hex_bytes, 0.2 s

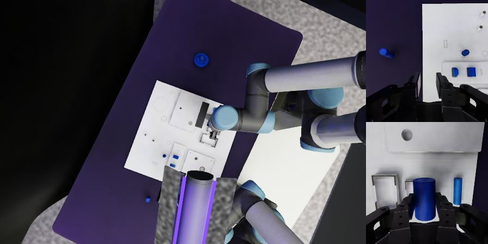R 130 1278 96, 0 100 0, 31 0 95, 31. L -47 1226 -135, -33 93 13, 35 -1 94, 24. Camera 1343, 0 100 8, 100 0 0

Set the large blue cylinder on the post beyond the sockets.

8035967F2802804857FEF800800800800800800B63
